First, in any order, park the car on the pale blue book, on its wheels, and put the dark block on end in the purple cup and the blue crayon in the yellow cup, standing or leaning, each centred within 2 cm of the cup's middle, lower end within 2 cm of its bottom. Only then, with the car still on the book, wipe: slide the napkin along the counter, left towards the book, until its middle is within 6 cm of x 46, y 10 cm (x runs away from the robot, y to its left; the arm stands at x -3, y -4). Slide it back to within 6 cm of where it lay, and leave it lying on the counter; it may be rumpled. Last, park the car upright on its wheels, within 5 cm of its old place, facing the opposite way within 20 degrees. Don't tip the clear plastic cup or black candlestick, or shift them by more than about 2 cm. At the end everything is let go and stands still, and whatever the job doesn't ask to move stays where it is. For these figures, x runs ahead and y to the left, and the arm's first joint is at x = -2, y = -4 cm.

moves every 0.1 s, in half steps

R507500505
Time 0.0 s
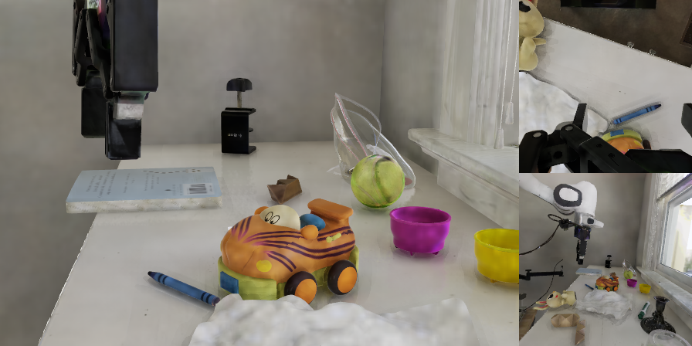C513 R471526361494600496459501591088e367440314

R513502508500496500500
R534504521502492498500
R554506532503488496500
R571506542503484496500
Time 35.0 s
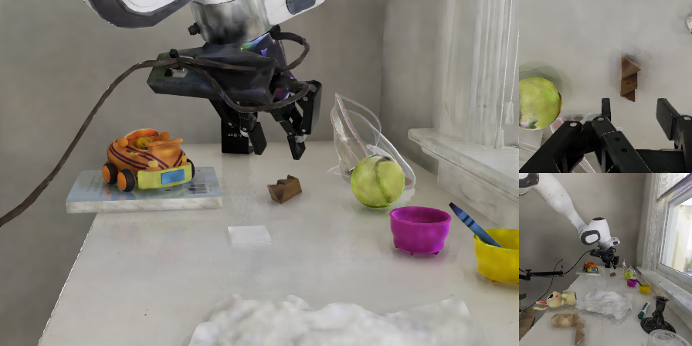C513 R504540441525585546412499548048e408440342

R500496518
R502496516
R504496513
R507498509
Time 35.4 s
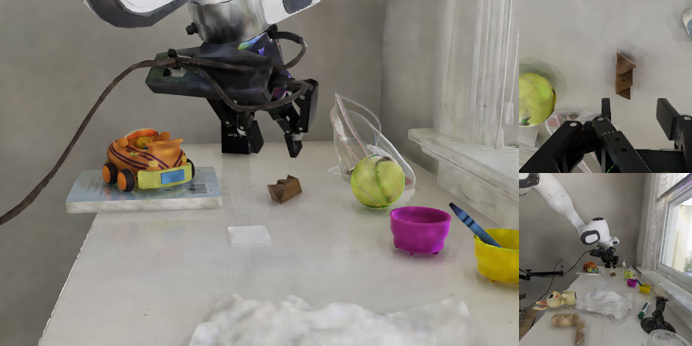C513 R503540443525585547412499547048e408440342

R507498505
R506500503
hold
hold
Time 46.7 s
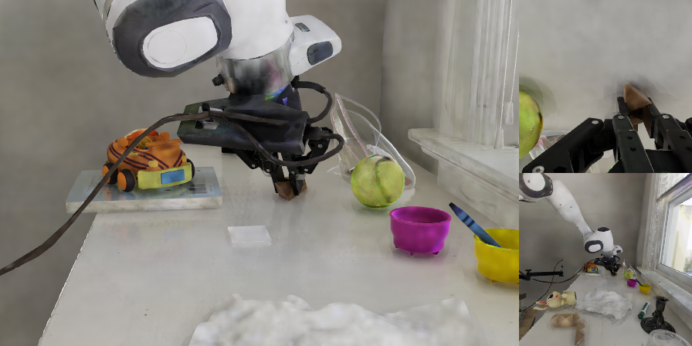C513 R507553448520585549408500538020e418446348

R482440467488518516490
R486432440483528522490
R497428417478534525490
R503428404476538525490
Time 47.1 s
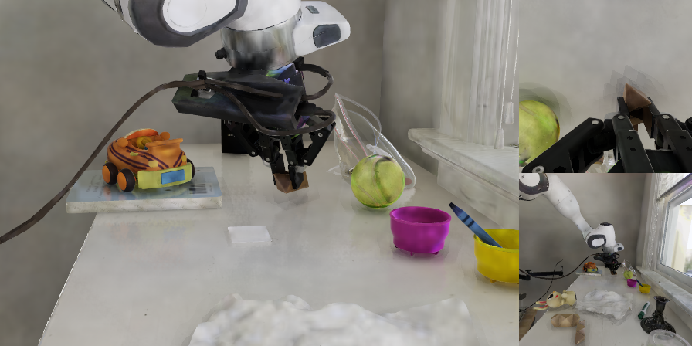C513 R507549441516590540413494548020e416444346

R505432402476540527490
R507436402474540527490
R507438404474542527490
R509438402474542527490
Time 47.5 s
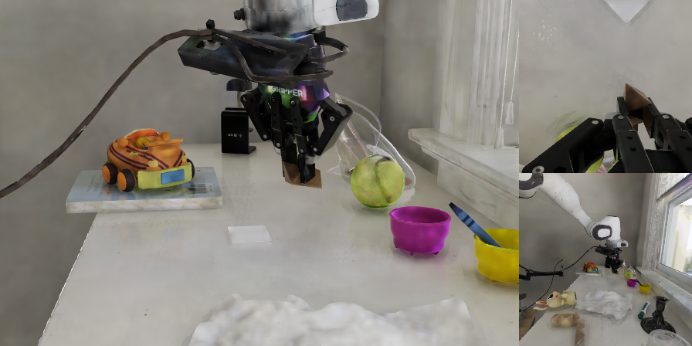C513 R509544427508596526424489564020e414442343

R511438403474542525490
R514438401474542525490
R516438399472542525490
R515438401472542525490
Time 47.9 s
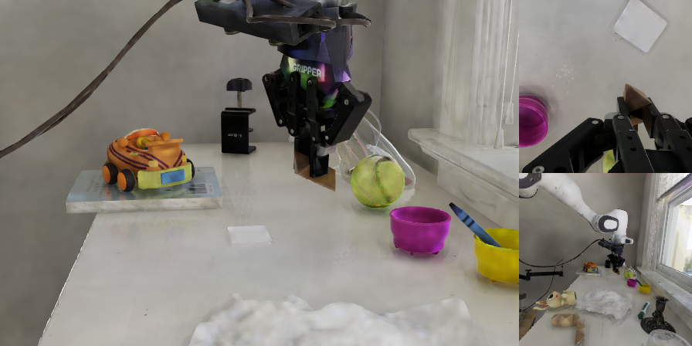C513 R511539414498599514438488577020e415443341

R525444405472542525490
R534452410472542525490
R551464424470542524490
R559474439473538523490
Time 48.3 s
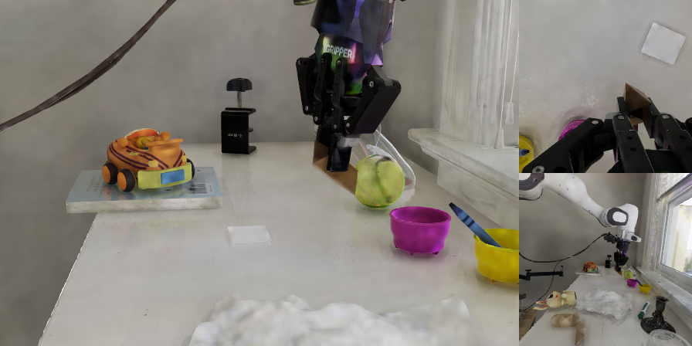C513 R516535401486599504454490588020e421445342

R556480459476532517490
R554486475478528515490
R546484486480524511490
R542480492483522510490
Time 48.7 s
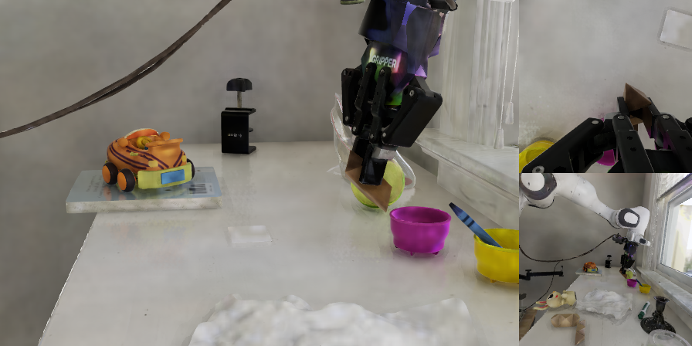C513 R523538397478597499465493593020e431452346

R536478491483520508490
R530474490485518506490
R526474489485516504490
R521474491488514502490
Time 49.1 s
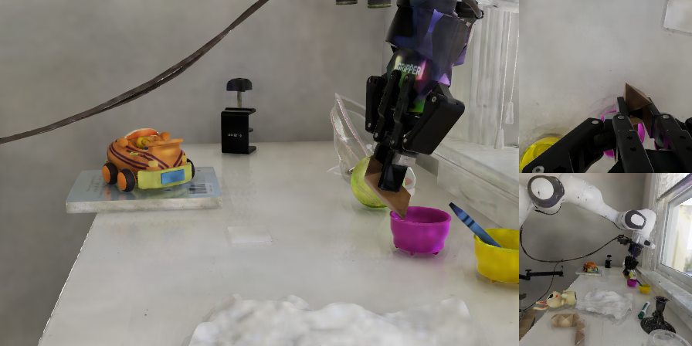C513 R527539397473596497470495595020e438457349

R519472493488514502490
R517472492488514502490
R513470492488514502490
R507468493490512501490
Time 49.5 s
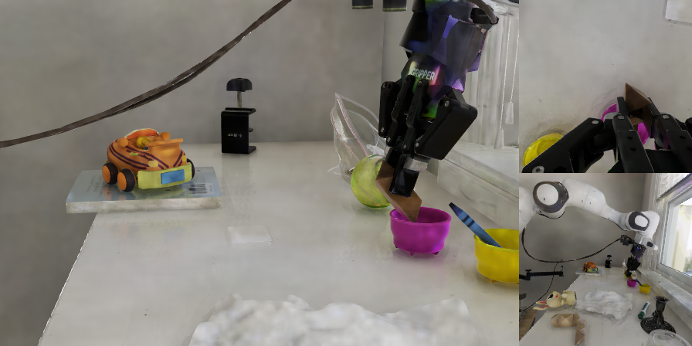C513 R529540397471596496473496596020e441461350

R503466492490510499490
R499464492492508499490
R497462492492508499490
R495464491492508499490
